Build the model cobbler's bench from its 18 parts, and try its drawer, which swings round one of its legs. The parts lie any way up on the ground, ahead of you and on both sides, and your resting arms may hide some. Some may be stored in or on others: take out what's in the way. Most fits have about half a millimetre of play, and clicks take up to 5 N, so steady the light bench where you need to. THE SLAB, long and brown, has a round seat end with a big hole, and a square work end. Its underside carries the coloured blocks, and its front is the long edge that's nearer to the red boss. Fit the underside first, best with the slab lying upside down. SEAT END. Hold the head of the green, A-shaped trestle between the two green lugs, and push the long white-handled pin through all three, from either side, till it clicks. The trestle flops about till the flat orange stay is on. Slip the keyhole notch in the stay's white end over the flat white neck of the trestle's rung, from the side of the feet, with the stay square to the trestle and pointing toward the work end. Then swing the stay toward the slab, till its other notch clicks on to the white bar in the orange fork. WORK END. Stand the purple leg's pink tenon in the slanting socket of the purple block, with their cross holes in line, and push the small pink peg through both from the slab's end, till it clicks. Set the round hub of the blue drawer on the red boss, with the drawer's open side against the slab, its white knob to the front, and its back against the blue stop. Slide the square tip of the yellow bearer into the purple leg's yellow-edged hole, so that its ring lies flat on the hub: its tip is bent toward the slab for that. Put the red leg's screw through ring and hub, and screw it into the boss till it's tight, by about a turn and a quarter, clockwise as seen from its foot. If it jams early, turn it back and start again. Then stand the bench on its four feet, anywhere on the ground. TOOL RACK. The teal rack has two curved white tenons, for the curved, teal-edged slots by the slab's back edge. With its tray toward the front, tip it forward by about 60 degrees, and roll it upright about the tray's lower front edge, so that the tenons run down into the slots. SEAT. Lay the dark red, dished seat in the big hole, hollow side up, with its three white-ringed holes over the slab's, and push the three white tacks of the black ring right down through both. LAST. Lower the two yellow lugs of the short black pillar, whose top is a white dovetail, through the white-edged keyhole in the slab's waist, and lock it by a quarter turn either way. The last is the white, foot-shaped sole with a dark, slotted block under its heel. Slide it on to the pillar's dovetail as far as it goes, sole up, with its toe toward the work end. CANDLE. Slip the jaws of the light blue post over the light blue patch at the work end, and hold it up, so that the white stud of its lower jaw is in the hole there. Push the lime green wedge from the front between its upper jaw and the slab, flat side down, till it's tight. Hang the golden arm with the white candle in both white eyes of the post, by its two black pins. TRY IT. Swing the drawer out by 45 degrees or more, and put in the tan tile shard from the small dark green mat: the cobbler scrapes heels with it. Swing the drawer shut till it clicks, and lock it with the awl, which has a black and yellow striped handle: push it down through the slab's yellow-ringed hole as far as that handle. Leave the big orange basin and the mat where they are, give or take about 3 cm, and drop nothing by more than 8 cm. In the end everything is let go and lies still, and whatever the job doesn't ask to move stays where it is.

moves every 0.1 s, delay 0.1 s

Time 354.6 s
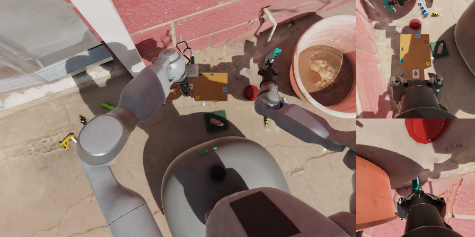C587 R615763337527552581405502530004e649671226 L516749301527596499498500400086e455627239

R502492500
R502492500
R502492500
R502494500
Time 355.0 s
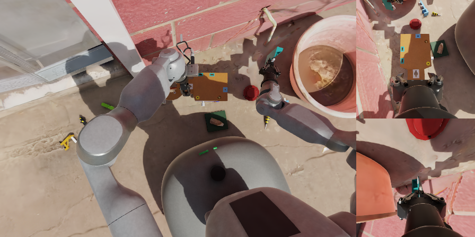C587 R616759337527552581405502530004e651670226 L516748301526596499497500400086e455627238

R501497500
R502499500 Le498505497
Le498504497
hold
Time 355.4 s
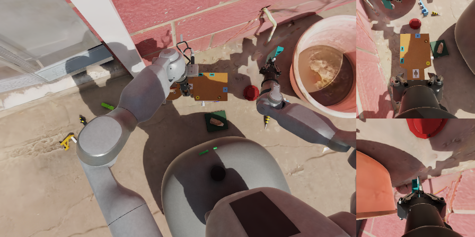C587 R616759337527552581405502530004e651670226 L516749301526597499497500400086e455627238

hold
hold
hold
hold
hold
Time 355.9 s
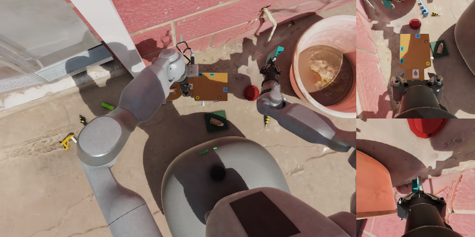C587 R616759337527552581405502530004e652669226 L516749301526596499497500400086e455628238

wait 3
R490489496499502506497 L498500500
R480479493498503511497 L496500501499500501500
R476474495499502512497 L495500502
R476474494499502512497 L496500504
